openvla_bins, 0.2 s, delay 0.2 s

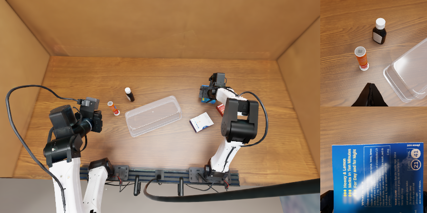R 298 -80 959, 7 -7 100, 99 12 -6, 85. L -259 28 666, 17 -38 91, 98 19 -10, 0. Camera 874, -2 -41 -91

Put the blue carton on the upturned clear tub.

128 128 128 128 128 128 211 128 128 128 128 128 128 0
